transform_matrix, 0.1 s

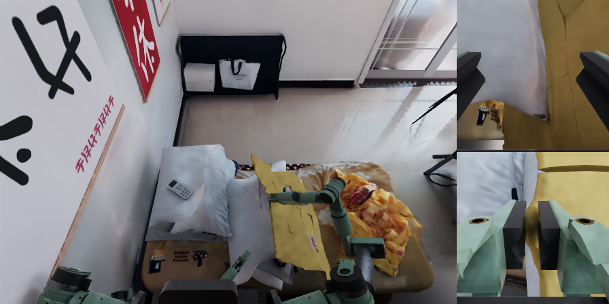R 490 -278 561, 42 46 -78, -1 -86 -51, 8. L 269 -148 417, 75 -64 -17, 7 -18 98, 65. Camera -109 -61 1609, 65 0 -76, 0 -100 0
right matrix: 0.907 -0.013 0.421 0.490 -0.225 -0.860 0.459 -0.278 0.356 -0.511 -0.783 0.561; gripper: 0.008
left matrix: 0.656 0.070 0.751 0.269 0.749 -0.176 -0.638 -0.148 0.088 0.982 -0.168 0.417; gripper: 0.065

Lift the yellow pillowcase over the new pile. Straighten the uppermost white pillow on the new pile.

right matrix: 0.907 -0.013 0.421 0.491 -0.228 -0.856 0.464 -0.275 0.355 -0.517 -0.779 0.572; gripper: 0.000
left matrix: 0.623 0.056 0.780 0.278 0.779 -0.132 -0.613 -0.116 0.068 0.990 -0.126 0.375; gripper: 0.068
